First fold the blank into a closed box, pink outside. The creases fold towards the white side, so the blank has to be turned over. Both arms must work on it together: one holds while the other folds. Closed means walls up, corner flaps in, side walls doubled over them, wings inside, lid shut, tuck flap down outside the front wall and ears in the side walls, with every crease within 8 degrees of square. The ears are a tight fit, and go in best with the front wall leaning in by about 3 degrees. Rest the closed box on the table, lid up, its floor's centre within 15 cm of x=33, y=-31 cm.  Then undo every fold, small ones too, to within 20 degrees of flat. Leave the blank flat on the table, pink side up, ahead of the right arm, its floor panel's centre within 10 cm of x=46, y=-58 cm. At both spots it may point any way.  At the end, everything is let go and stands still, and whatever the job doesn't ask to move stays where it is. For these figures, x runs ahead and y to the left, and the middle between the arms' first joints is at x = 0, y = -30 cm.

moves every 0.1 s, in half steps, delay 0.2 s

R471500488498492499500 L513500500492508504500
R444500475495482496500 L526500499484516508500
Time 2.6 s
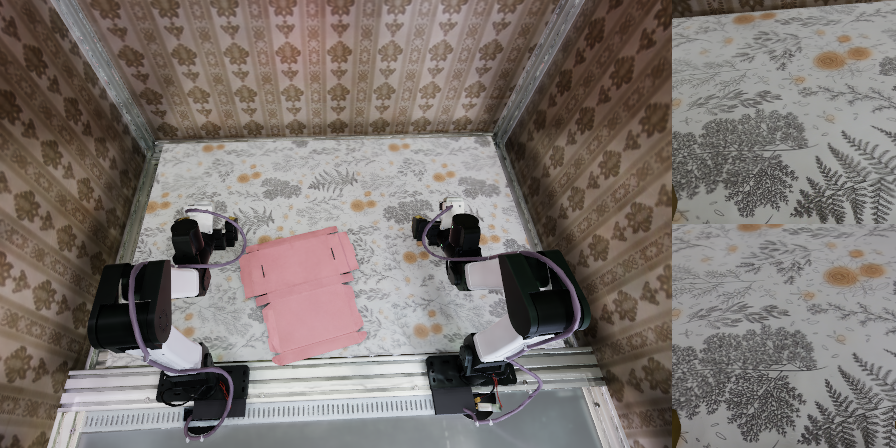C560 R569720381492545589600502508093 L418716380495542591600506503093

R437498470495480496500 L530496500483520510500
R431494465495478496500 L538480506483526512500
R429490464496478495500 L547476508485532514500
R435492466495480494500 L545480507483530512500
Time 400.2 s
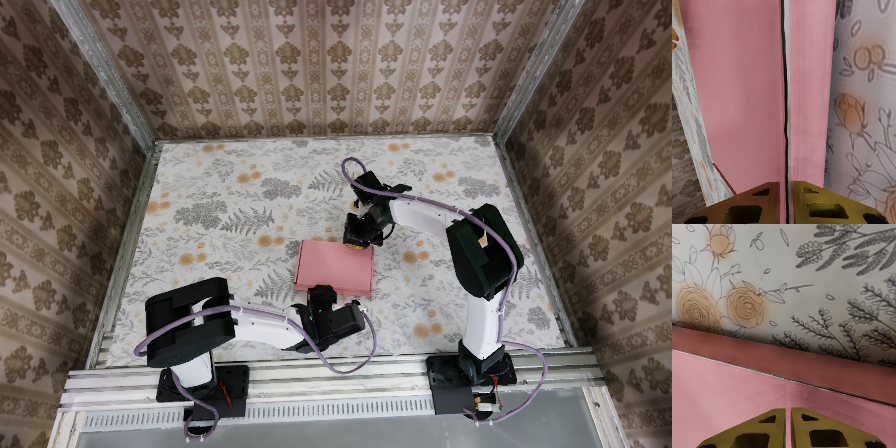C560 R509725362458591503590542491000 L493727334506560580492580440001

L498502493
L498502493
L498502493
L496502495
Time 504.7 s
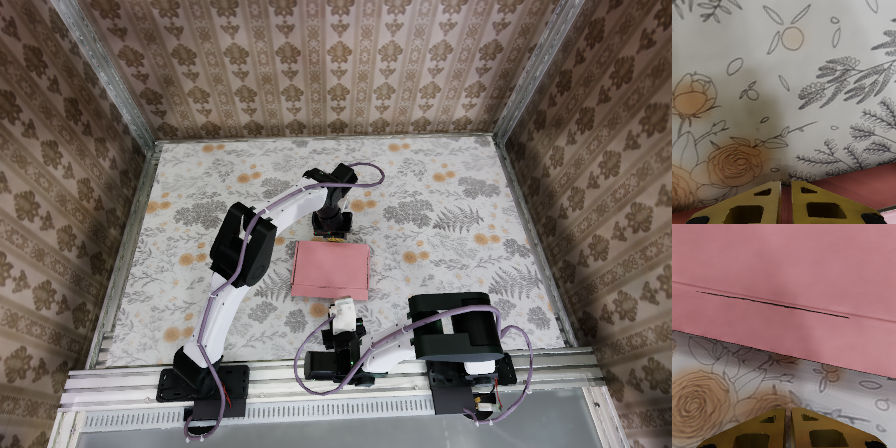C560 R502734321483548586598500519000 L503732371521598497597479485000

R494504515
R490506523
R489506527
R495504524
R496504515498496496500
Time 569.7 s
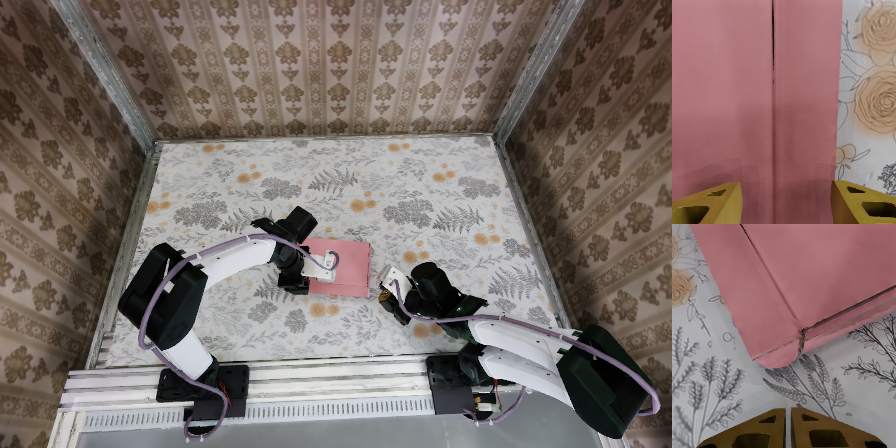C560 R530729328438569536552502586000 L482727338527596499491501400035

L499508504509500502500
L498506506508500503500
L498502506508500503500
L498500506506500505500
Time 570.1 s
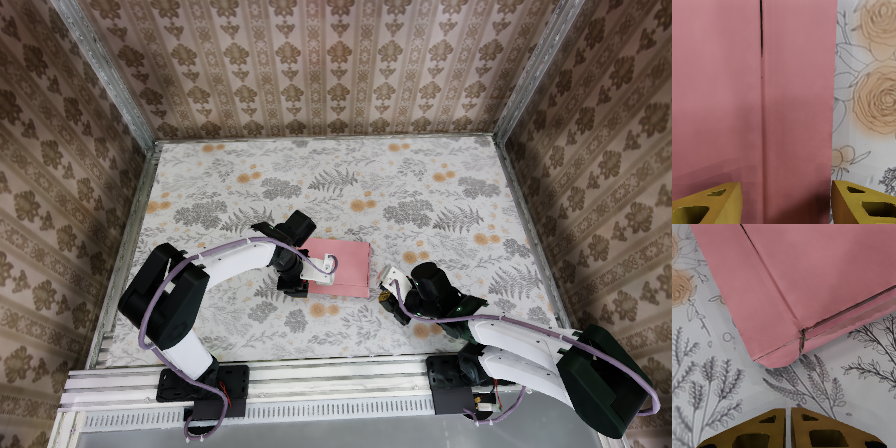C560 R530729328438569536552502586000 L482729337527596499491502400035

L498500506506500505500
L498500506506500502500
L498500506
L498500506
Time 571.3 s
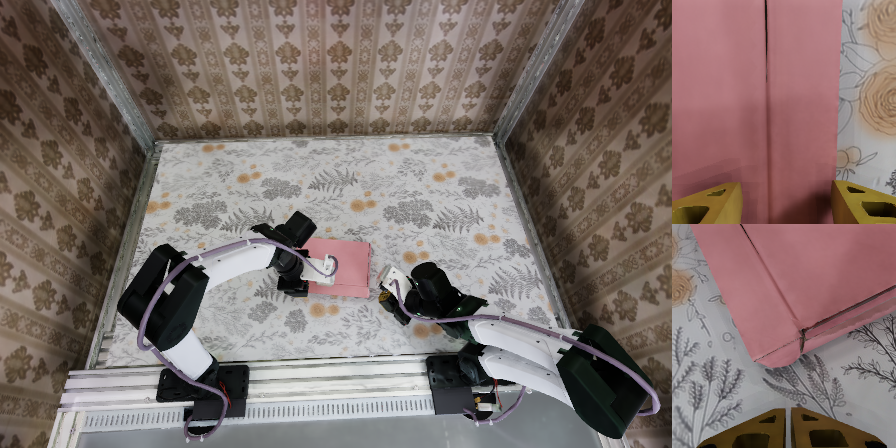C560 R530729328438569536552502586000 L482729338526596502491504401035

L497502500507498500500
L499500502507498500500
L499500502507498500500
L499500502507498500500
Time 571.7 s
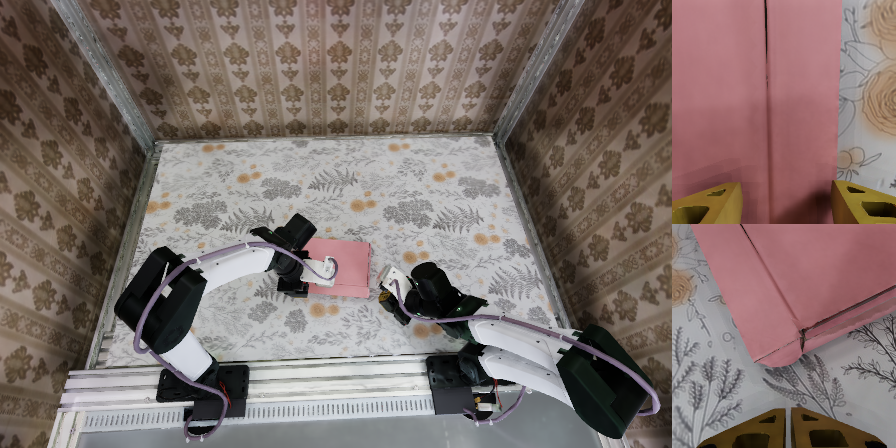C560 R530729328438569536552502586000 L482729338527596506490509401035

L499502502507498500500
hold
hold
hold
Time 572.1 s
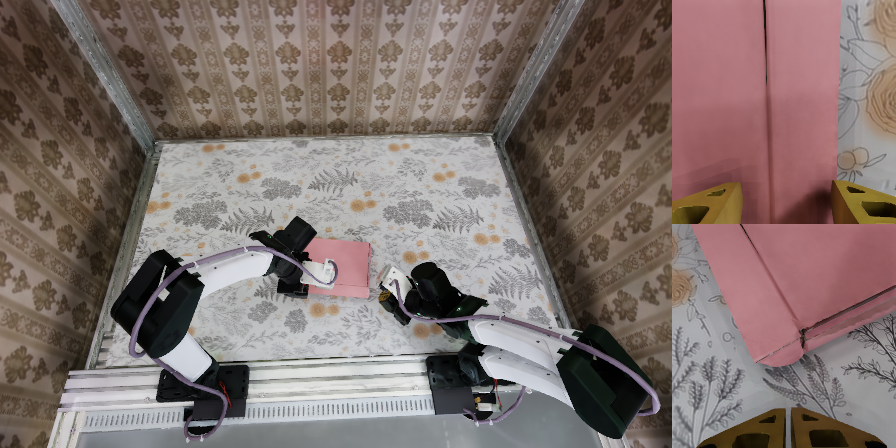C560 R530729328438569536552502586000 L482729338527596509489513401035

hold
hold
hold
hold
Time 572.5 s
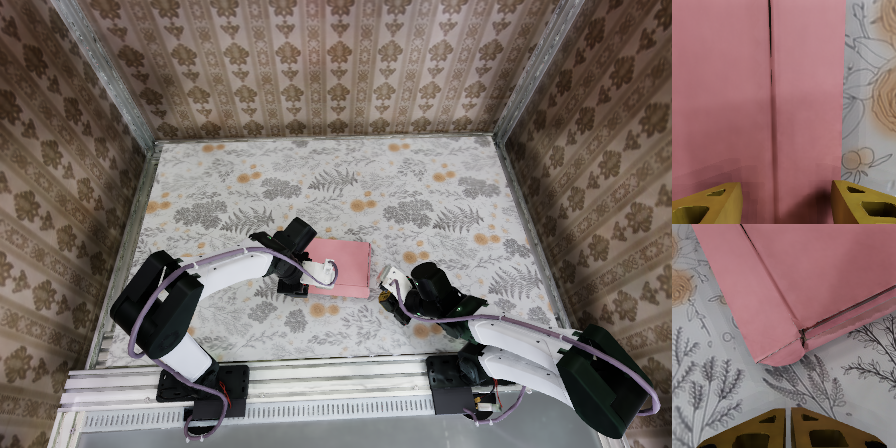C560 R530729328438569536552502586000 L482729339526596511490514401035

hold
L498500496
hold
hold
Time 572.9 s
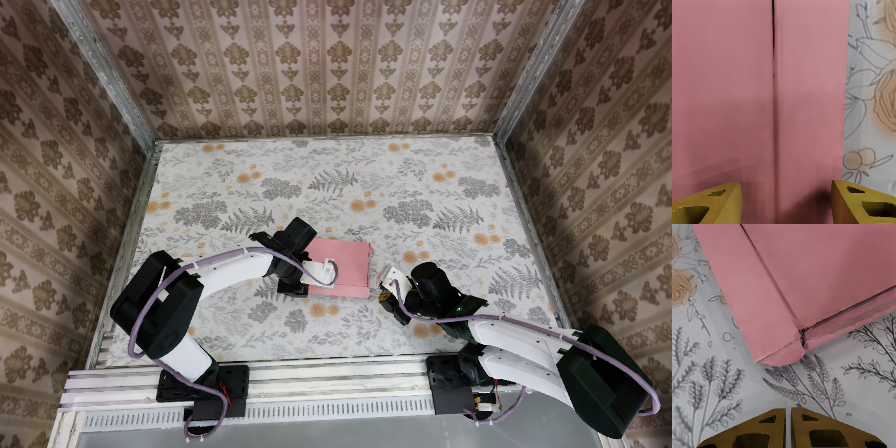C560 R530729328438569536552502586000 L482729339526596511491514401035

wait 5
L498500499503500500500
hold
L498502499507500500500
L501502498508500499500
L503502500508500499500
L503502500508500499500
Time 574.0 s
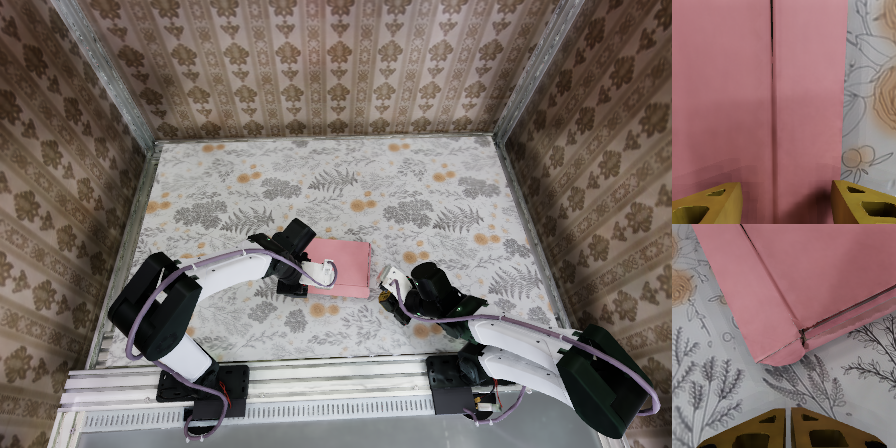C560 R530729328438569536552502586000 L481729339526596513491516402035

hold
hold
hold
hold
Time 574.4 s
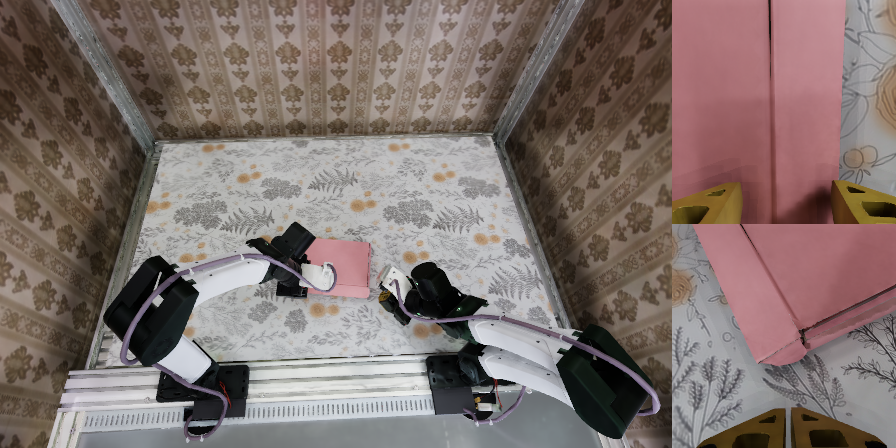C560 R530729328438569536552502586000 L481729339526595516491519402035

hold
hold
hold
hold
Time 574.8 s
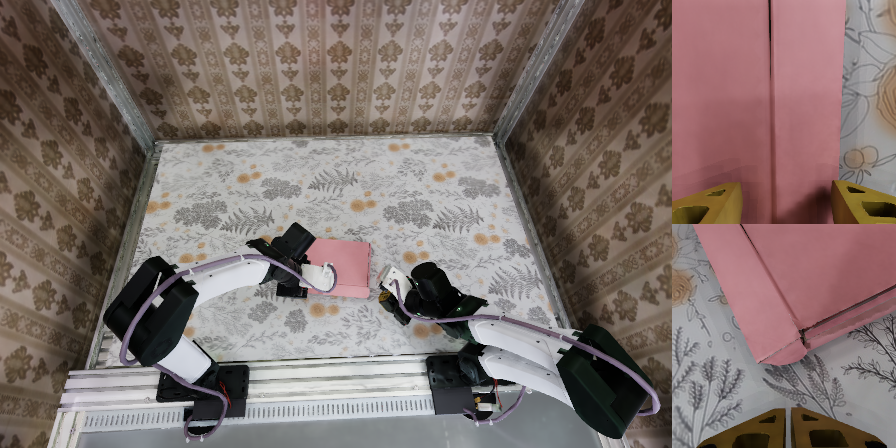C560 R530729328438569536552502586000 L481729339526595517491520402035

L503500500503500500500
L502500501506500499500
L502502501506500499500
L502500501507502498500
L502502501507502498500
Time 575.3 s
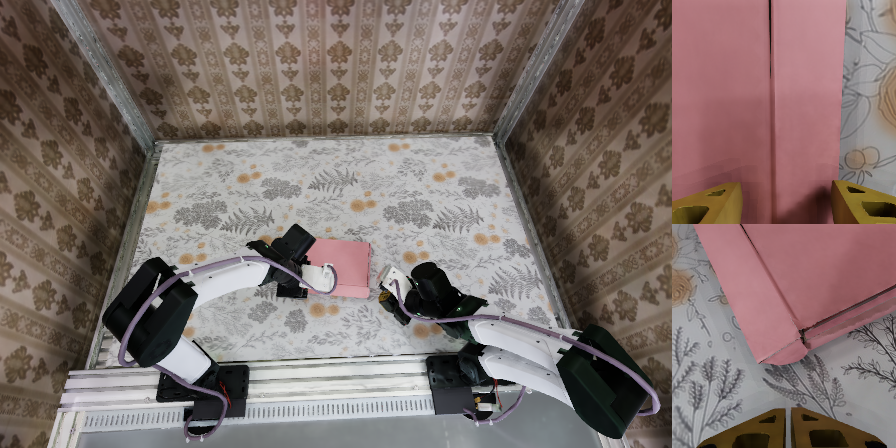C560 R530729328438569536552502586000 L481730339526595519491522403035

L502500501508502499500
L502502501508502499500
L503502502508500499500
hold
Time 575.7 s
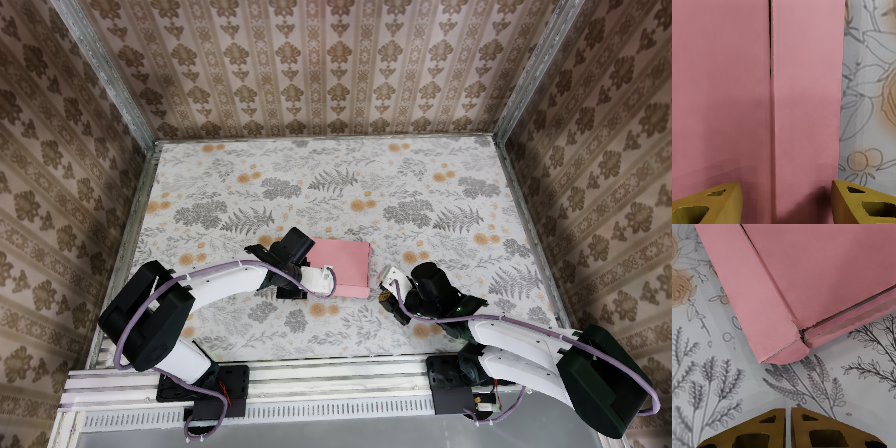C560 R530729328438569536552502586000 L481730339527594523491526404035

hold
hold
hold
hold
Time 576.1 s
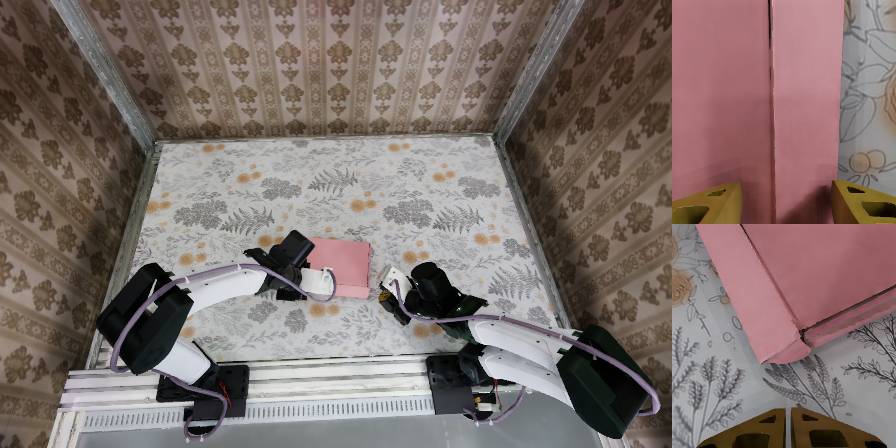C560 R530729328438569536552502586000 L481730339527593525491528404035

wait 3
L502494501
L502488501
L500482500
L500476500
L500448500
L503422502
L495424506498494486500
L486438509492488474500
L470464500484484465500
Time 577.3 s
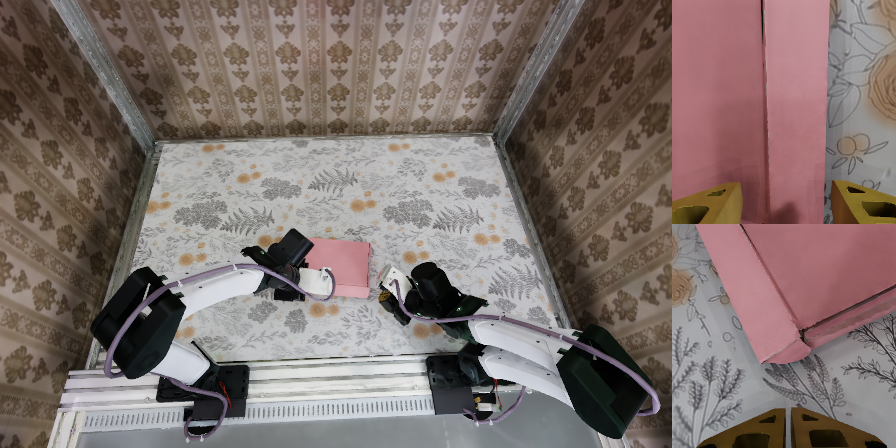C560 R530729328438569536552502586000 L481724338527593525491528404035

L464480495479480462500
R492474504494496488500 L471488485477484460500
R481446508488492479500 L483480490483486457500
R476436512488490479500 L497476498489490462500
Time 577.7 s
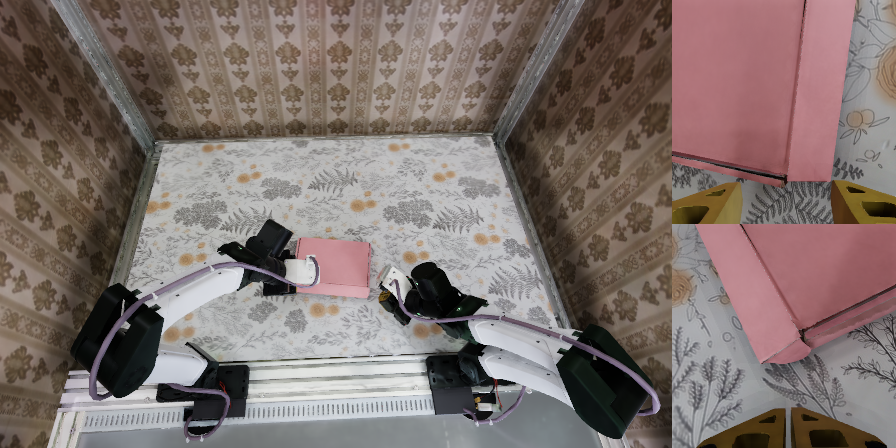C560 R531729328439570536552502586000 L473722338537590521507520402035

R475464506494486468500 L496472502491490458500
R486512492495486454500 L494470505491488456500
R487534488496484442530 L485470506489484452500
R484522501505484441530 L484468505490484450500
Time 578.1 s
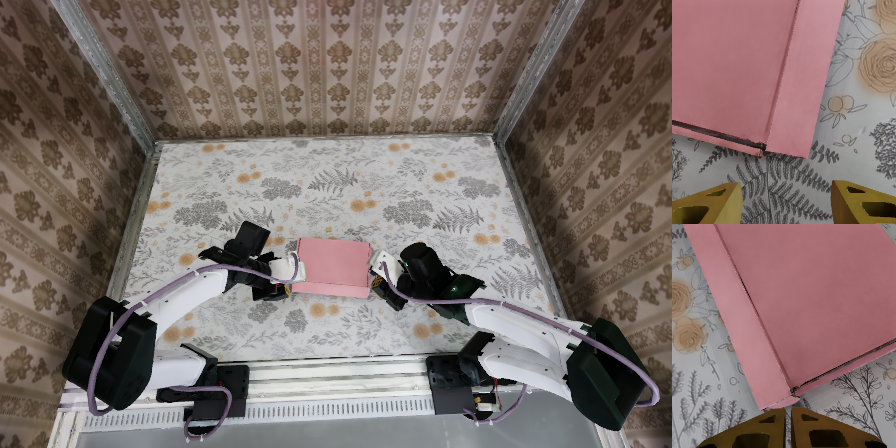C560 R524719331444577531547498588000 L469723336549586517519509402035

R483510512512484444524 L497480508499490449500
R484508515514484445506 L507494508509494449500
R486510512512486444508 L514506511517498448505
R489512512512486444505 L516504519523498450505
